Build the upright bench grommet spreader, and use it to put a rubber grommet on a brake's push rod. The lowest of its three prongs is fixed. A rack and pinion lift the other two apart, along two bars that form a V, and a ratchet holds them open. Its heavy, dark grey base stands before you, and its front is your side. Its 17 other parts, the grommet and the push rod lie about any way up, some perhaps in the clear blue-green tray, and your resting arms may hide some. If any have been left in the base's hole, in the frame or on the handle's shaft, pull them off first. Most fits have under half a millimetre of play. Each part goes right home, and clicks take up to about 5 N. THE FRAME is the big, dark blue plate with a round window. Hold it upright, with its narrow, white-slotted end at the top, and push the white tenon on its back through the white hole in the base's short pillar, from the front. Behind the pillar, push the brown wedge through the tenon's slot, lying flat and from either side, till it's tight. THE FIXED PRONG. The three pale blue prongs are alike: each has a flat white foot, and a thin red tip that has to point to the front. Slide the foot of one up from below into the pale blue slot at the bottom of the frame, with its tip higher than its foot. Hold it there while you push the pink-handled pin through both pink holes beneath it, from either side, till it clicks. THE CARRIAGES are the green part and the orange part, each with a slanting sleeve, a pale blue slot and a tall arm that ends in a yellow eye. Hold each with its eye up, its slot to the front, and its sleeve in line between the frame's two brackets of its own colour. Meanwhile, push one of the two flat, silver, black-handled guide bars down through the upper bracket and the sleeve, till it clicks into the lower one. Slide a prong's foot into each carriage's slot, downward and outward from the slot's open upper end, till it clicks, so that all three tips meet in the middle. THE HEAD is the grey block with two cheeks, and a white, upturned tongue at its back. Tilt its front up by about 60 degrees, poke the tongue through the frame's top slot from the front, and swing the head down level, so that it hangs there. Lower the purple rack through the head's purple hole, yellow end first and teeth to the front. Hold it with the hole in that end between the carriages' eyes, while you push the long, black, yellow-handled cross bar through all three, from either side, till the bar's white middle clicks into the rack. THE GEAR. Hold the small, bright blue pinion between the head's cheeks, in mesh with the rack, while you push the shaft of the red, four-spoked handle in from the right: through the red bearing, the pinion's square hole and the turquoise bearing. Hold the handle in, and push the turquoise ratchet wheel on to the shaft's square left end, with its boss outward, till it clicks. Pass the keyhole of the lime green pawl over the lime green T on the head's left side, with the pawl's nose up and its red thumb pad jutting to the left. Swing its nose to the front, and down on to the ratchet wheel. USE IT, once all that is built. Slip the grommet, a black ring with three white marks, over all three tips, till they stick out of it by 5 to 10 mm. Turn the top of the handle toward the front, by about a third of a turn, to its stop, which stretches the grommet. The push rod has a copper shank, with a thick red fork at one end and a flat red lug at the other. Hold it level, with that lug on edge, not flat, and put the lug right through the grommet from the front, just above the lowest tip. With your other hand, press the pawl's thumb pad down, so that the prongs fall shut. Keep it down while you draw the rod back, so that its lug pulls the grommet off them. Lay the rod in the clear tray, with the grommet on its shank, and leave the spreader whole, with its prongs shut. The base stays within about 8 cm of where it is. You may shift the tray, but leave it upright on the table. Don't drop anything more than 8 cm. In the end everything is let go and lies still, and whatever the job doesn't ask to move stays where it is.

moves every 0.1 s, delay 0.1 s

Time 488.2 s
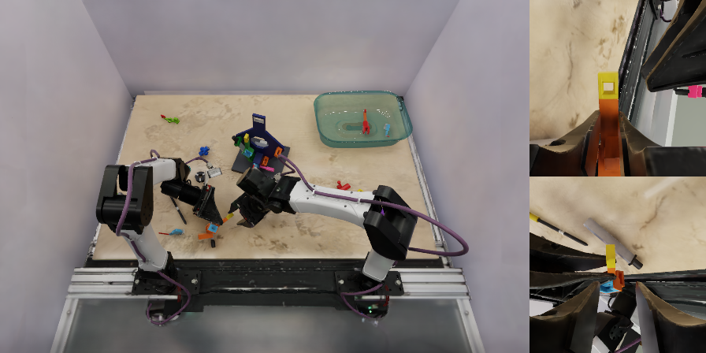C561 R479716334457588521560546434040 L469722332588540475526414457018

L505500494495499497490
L505501494495499497490
L504501494495499497490
L504501494495499497490
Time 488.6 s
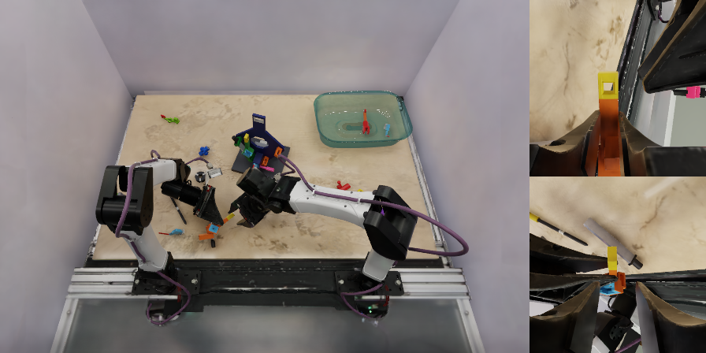C561 R479716334457588521560546434040 L469722331589539475526413457018

L504501495496500498490
L503501497497500499490
L502502498
L500502499
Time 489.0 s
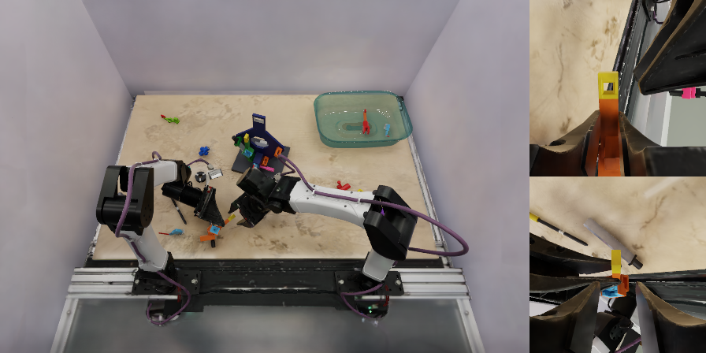C561 R479716334457588521560546434040 L470722330590536475524412459018

L500503499
L499502500
hold
hold
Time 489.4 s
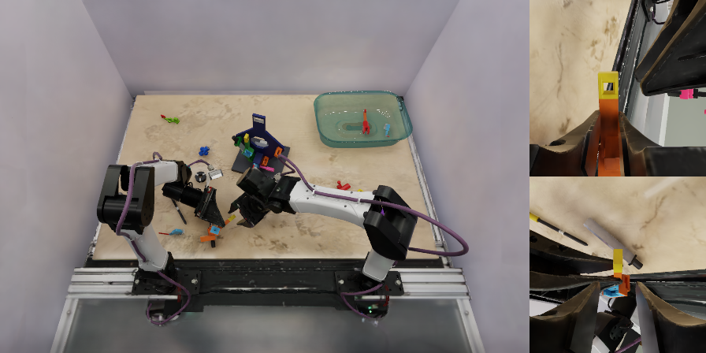C561 R479716334457588521560546434040 L471722330590536474524411461018

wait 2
R498507501
R496512501500501500500
R494516502
R492516502
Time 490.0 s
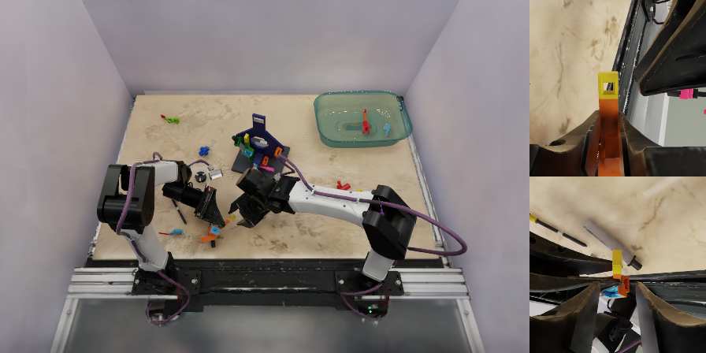C561 R479717334457588521560545434040 L471722330590536474524411461018

R492515503
R494511503
R495510503
R495511503
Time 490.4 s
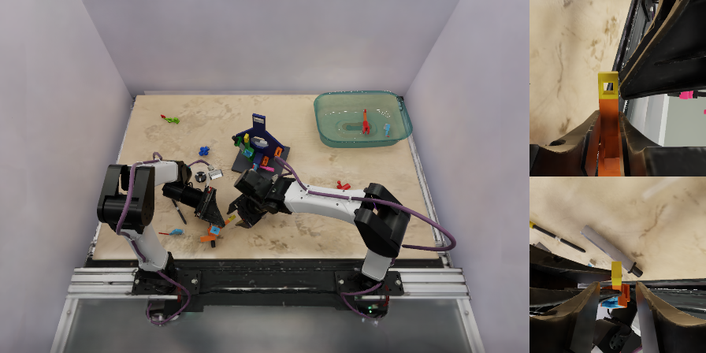C561 R477720335458588521560544433040 L471722330590536474524411461018

R494513502
R495514502
R496511502
R497508501
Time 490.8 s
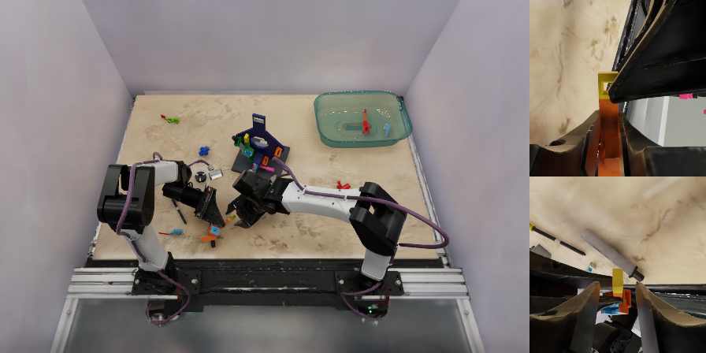C561 R476722335457588521560545433040 L471722330590536474524411461018

R498506500
R499506500
R499506500
R499506500
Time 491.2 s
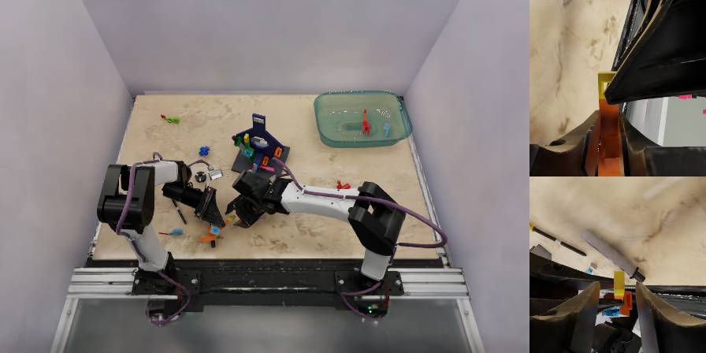C561 R476722336457588521559545433040 L471722330590536474524411461018

R500507499
R501507499
R501505498
R500502499
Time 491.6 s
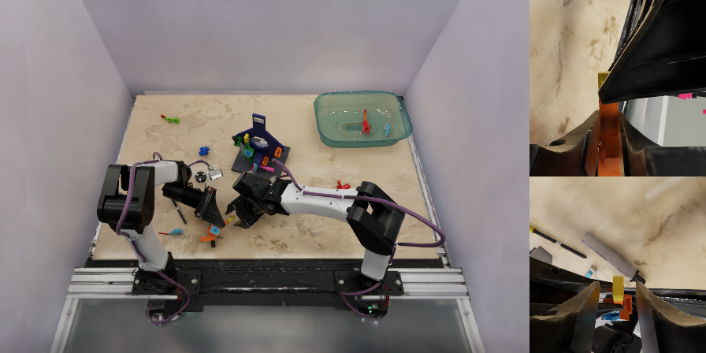C561 R476724336457588522559545433040 L471722330590536474524411461018

hold
hold
hold
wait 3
R501500499500500500460
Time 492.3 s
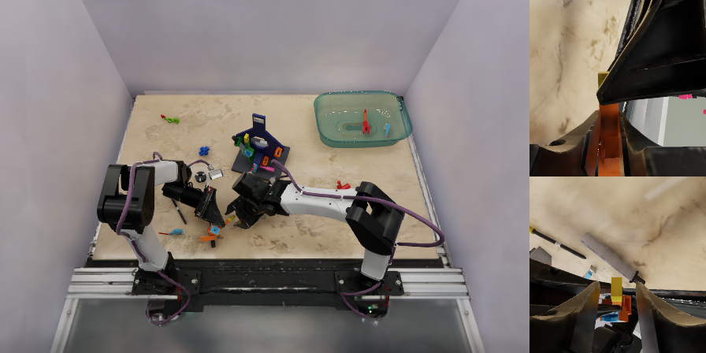C561 R475724336457588522559546433040 L471722330590536474524411461018

R501500499500500500460
R501499499500500500474
R500499500500499500491
R501499500500499500491
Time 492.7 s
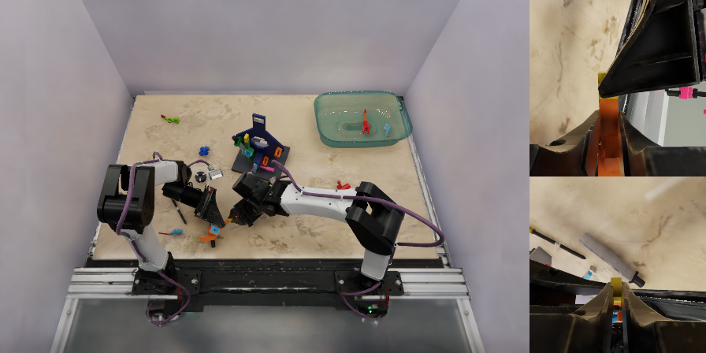C561 R475724336457587522559546433010 L471722330590536474524411461018

R500499499500499500491
R500499500
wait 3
L500500500500500500515
L500500499500500500515
L500500500500500500514
hold
hold
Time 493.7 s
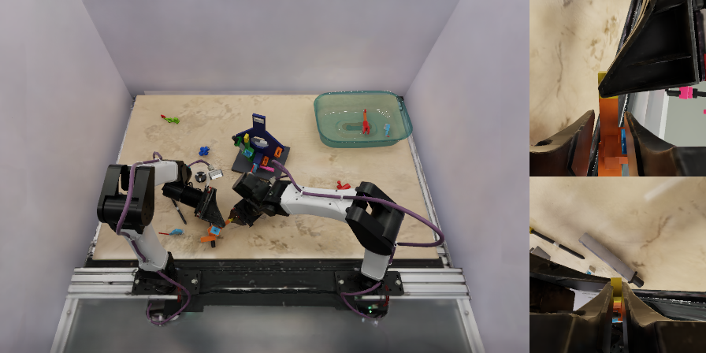C561 R476724336457588522560546434010 L471722330590536474524411461032

hold
R499498500
R499498500 L496499501
R499498500 L492497502
R499498500 L489496503
R499498500 L488497503
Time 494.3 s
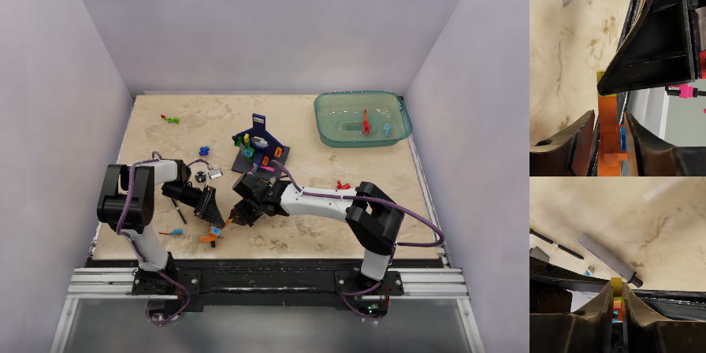C561 R476724335457588522560545434010 L470721331590536474524411460032

R499498501 L488498501
R499498501 L492499498
R499498501 L492498498
L492498499
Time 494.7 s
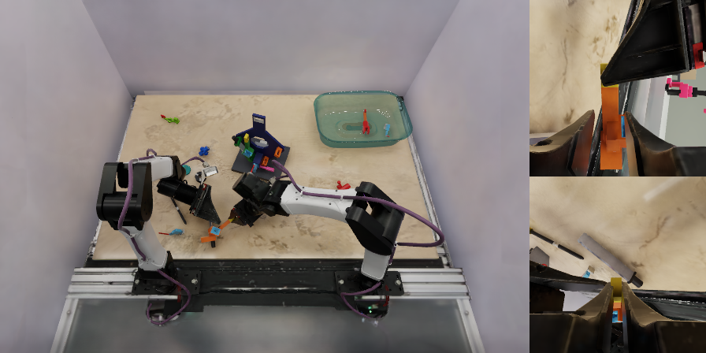C561 R476724335457588522560545434010 L467720332590536475524411460032

R500498501 L490498500
L492499500
L495500498
L497500497
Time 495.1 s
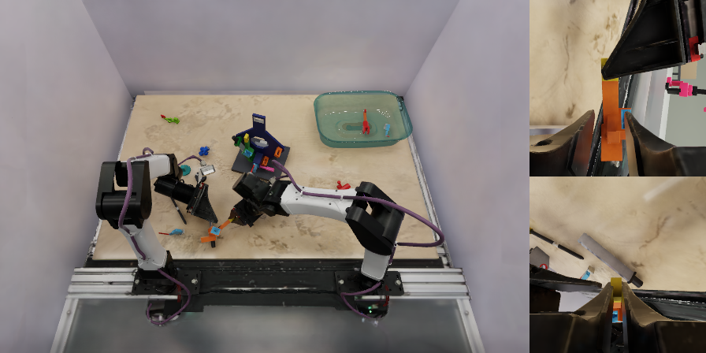C561 R476724335457588522560545434010 L465720332590536475524412460032

L498500498
L498500498
L498501499
hold
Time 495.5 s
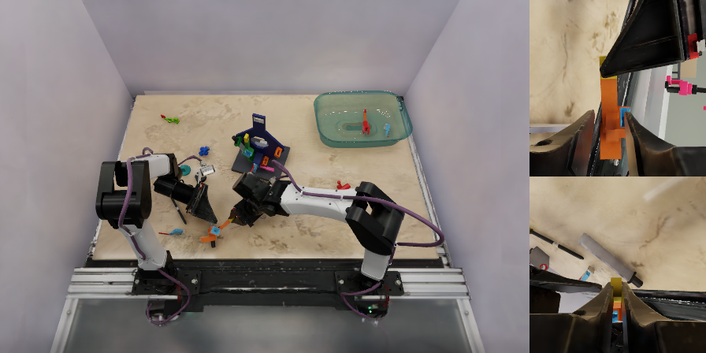C561 R476724335457588522560545434010 L465719332590536474524411460032

hold
hold
hold
hold
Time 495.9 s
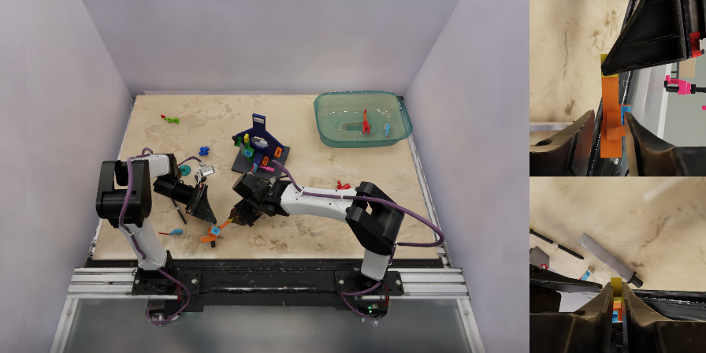C561 R476724335457588522560545434010 L464720332590536474524411461032

R503500499 L493498504502501501500
R507501499499501500491 L485496507503502502500
R514503500498501498491 L483498511507507506500
R521505500496502497491 L484501511510511509500
R535509501491504493491 L490505510513515513500
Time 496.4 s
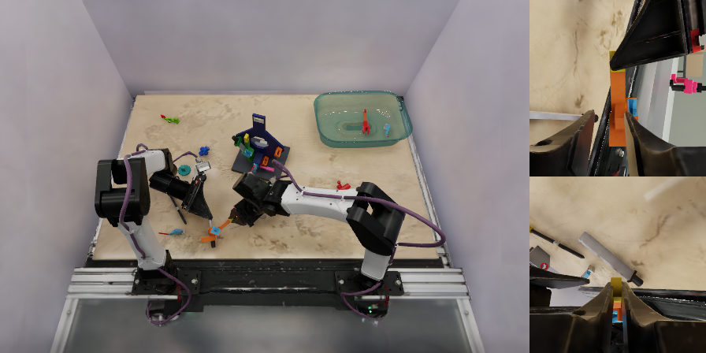C561 R476724335457588521560545434010 L460719336588540474526414456032

R546513501487505490491 L494507510514517514500
R553515503484505488491 L497507511514516514500
R555517502481505487491 L498506514515515514500
R550517499482503488491 L498505515514511512500
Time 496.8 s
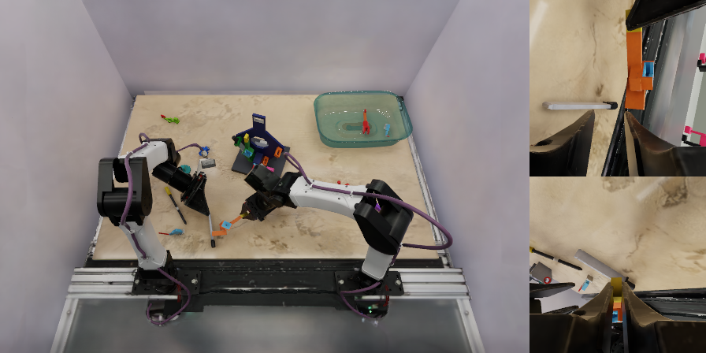C561 R487725339464592516557535425010 L458720339578553468528424442032

R547517501482502489491 L499504518515510512500
R544517505482501490491 L500502521516509512500
R538516507483500492491 L501500521516508511500
R535518510483500493491 L503497526519507512500
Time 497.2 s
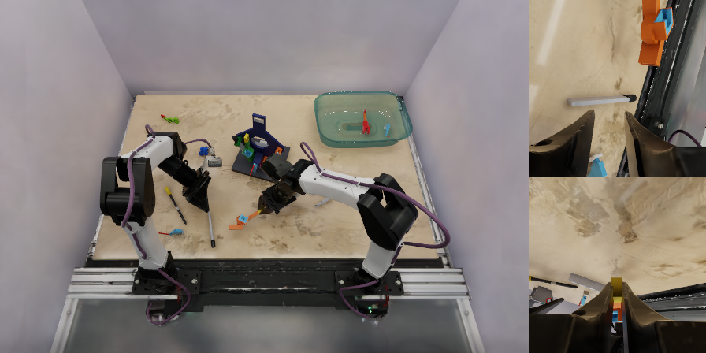C561 R500727344472596504553519418010 L457722344568565466529434431032

R533521507482499493491 L504494530521507513500
R530520504483499494491 L506489537525507515500
R528519504484499495491 L508485542527506515500
R524517500486498497491 L510481544528504515500
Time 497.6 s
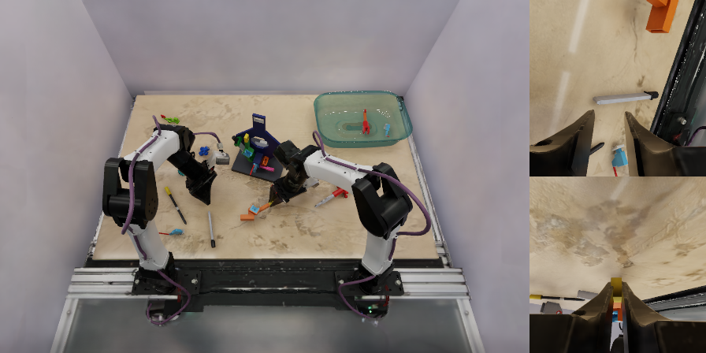C561 R509730351476597494550508414010 L458721351557577472529450418032

R520515498487498498491 L511478545528502515500
R517516496488498498491 L514473545528499514500
R515516495488498498491 L517468546529496513500
R511514493490498498491 L513473535523495509500
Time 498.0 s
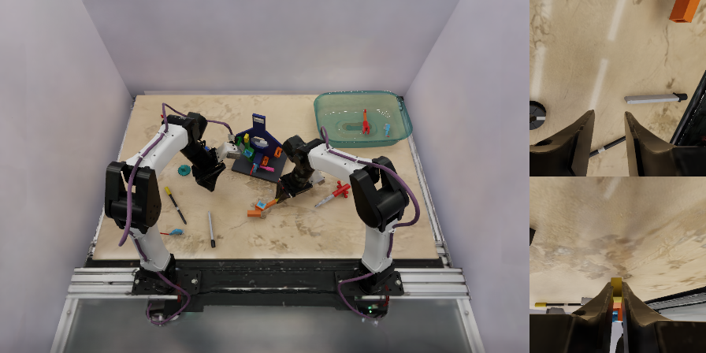C561 R514732354476596488549502413010 L460717361544589487529472408032

R509514491491498498491 L515468533523492507500
R507515490492498499491 L516464532524489506500
R506514490493499499491 L516468528521490504500
R506515490493499499491 L519464525521485503505
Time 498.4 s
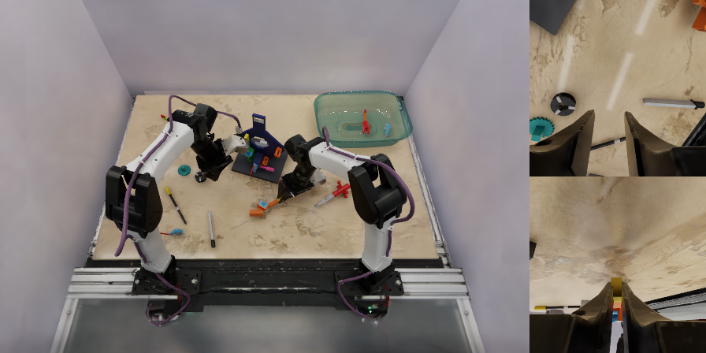C561 R515734355476596486550499413010 L463711368534594503534490406032

R506516491493499498491 L519463521519480502505
R506517490493499498491 L516468514515474501500
R506518489493499498491 L515473507512472499500
R506517490494499498491 L509482499506470497500
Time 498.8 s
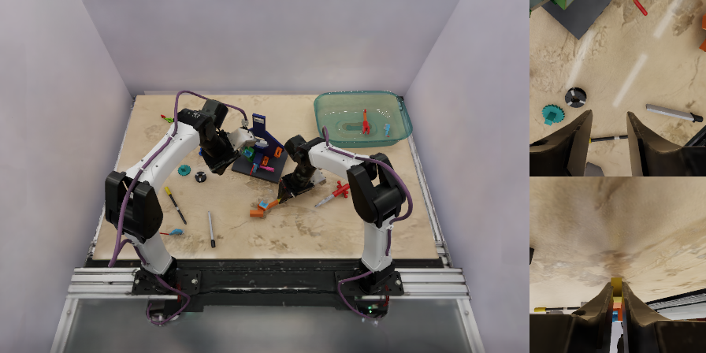C561 R516735355477596485550498413010 L467705370527595516547502412036

R506517490494499499491 L504490494502469497500
R506517490494499499491 L502499488498470497500
R506517489493499498491 L500506482495471497500
R506516488493499498491 L499510475492472498500
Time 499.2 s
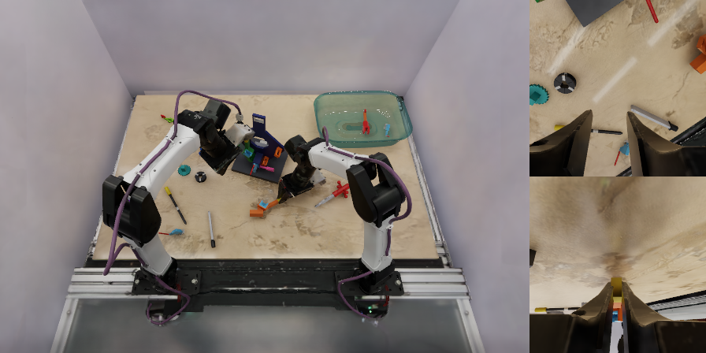C561 R515735355476596485550499413010 L467704368521596520568500426036

R506515488493499498491 L498511473491473498500
R506514488494499498515 L497511472490473499500
R506514488494499498515 L496511472490473500500
R507507490494499498513 L494512471489473501500
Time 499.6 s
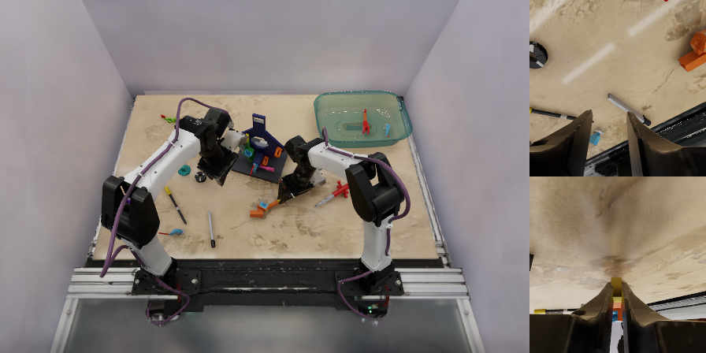C561 R516736354477596484550497413016 L465709360516598511583493445036

R507498495496499498500 L493512471489473501500
R507488500 L492512470489473502500
R507481501 L493511470488474502500
R505482502 L492511470488473503500
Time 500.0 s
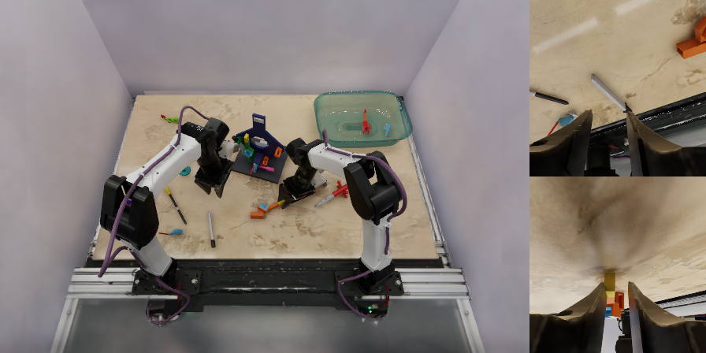C561 R517738353477595480550494414024 L462713351511599500593490465036

R503484502 L493511470488473503500
R502487501 L494511468487473503500
R501488501 L495510467487474503500
R501488501 L496509468488475504500
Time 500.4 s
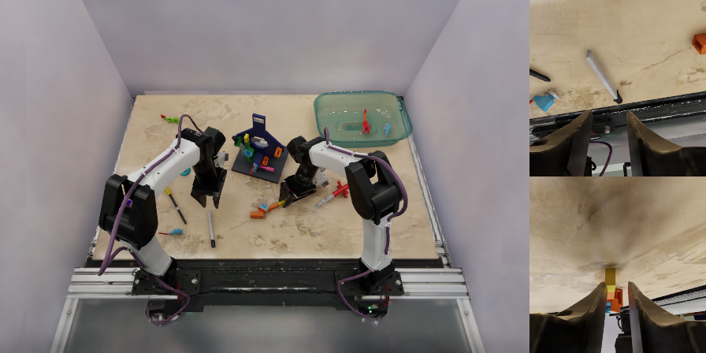C561 R518736353478595479550492414024 L459717342506599488599492488036

R500488502 L497508470489477504500
R500489502 L498506475491480504500
R500491502 L500507481494484502500
R500493502 L500508486497487502500
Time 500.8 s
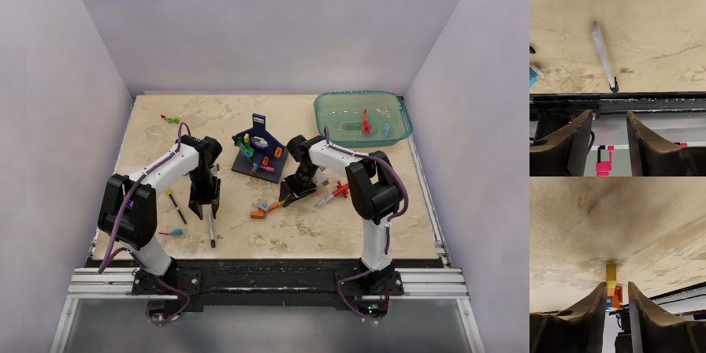C561 R518735353478595478551492414024 L457720334504597476600497506036

R501496501 L501509489498490501500
L502509492500491500500
L503509494501492500500
R501502501 L503510495501493500500
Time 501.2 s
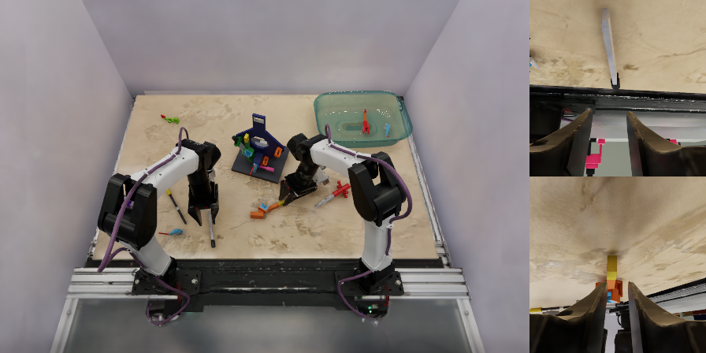C561 R518733353478595479551493414024 L456722330503596471599501513036

R501502501 L503510496501493500500
R501502501 L503508498502494499500
L503506499502495499500
L503505500503496499500
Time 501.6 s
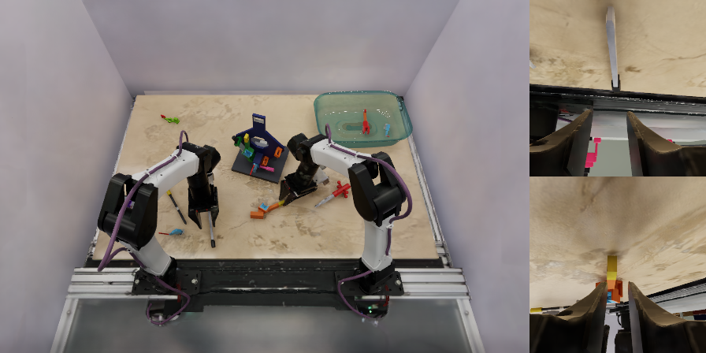C561 R518733353478595479551493414024 L456724329503595470599502516036

L503504501503496499500
L503504500503496499500
L503503500503496499500
L503502500502497499500
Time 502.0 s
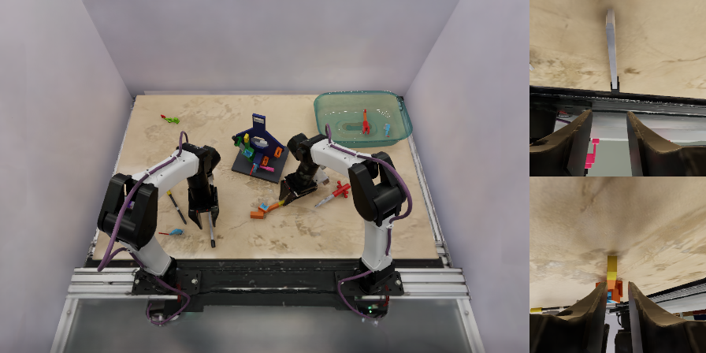C561 R518733353478595479551493414024 L456725329504595470598502518036

L503500502502498499500
L502500502
hold
hold
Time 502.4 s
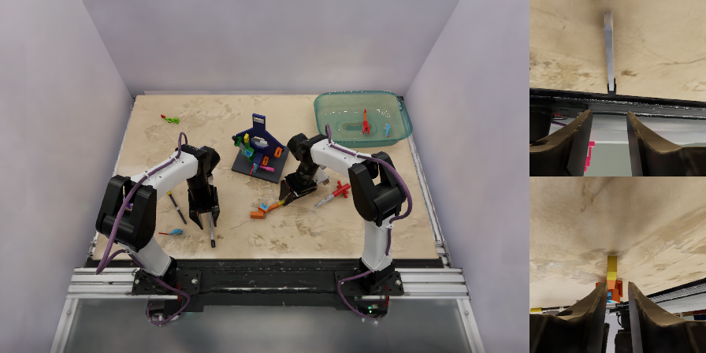C561 R518733353478595479551493414024 L457725329505596472598500520036

hold
hold
L500510497
L501519496
L501518497
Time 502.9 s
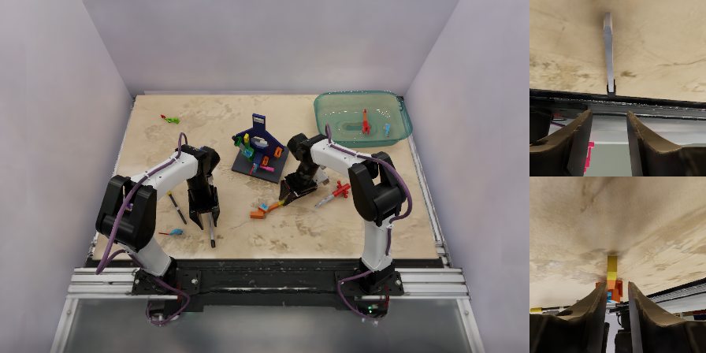C561 R518733353478595479551493414024 L457726329505596472598501520036

L502516500
L504515501
L503517499500501500495
L503517497499502501495
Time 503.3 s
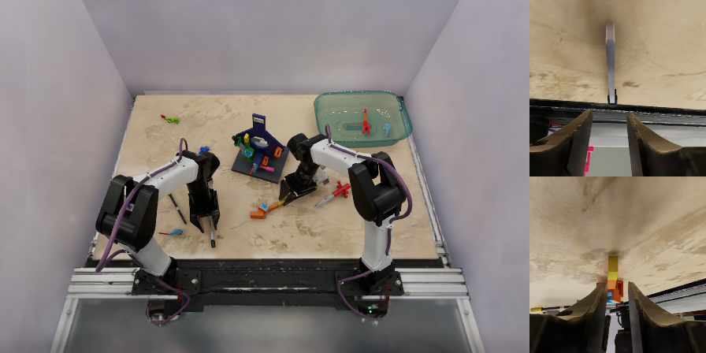C561 R518733354477595480551494414024 L457730328506596473598500521036

L503516498499502501492
L504516498499502501495
L503516497
L502515496
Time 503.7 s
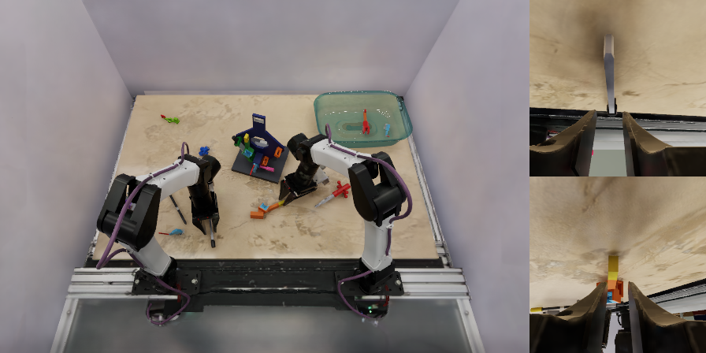C561 R518733354477595480551494414024 L457733328506596474598499521028

L502512497
L502511497
L502511497
L502511496
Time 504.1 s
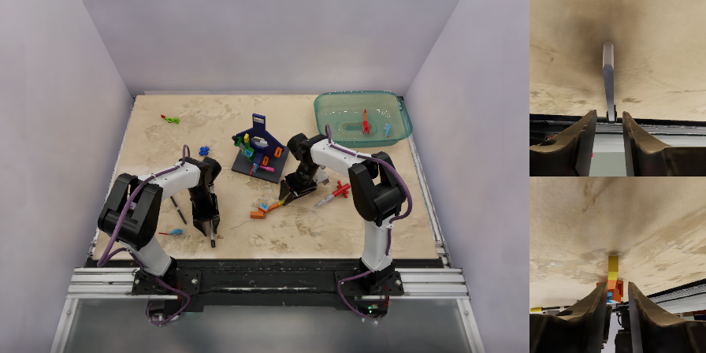C561 R518733354477595480551494414024 L457736327506596474598499521028

L502511496
L502509497
L502508497
L501506497
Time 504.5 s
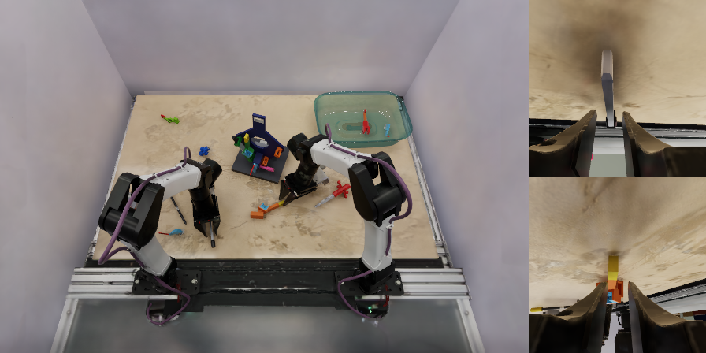C561 R518733354477595480551494414024 L458737327506597475598499521028

L501506497497501501500
L501506497497501501500
L501505497497501501500
L501504497
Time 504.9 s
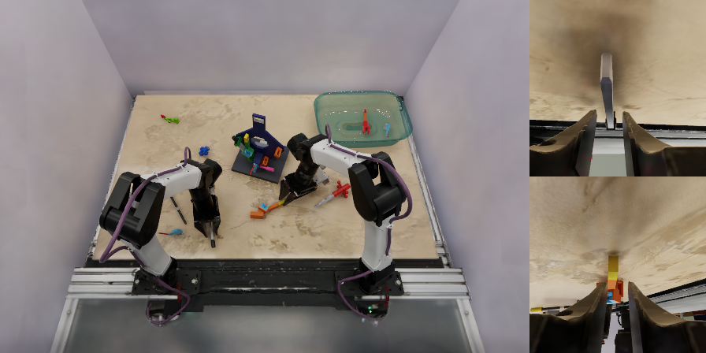C561 R518733354477595480551494414024 L458738327506596474598500521028

L501502498
hold
hold
hold
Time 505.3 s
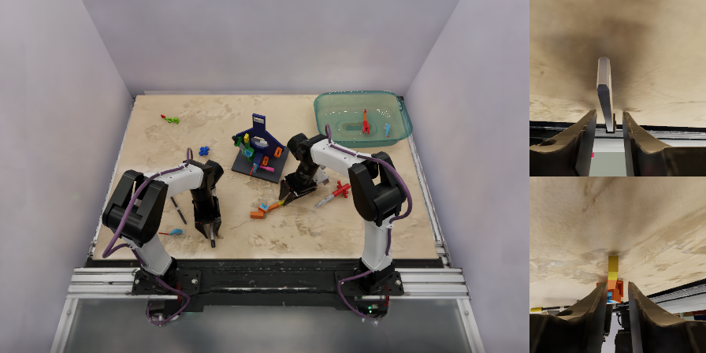C561 R518733354477595480551494414024 L458739326505596472598500520028

hold
L500500500500500500473
L500500500500500500473
L500500500500500500483
hold
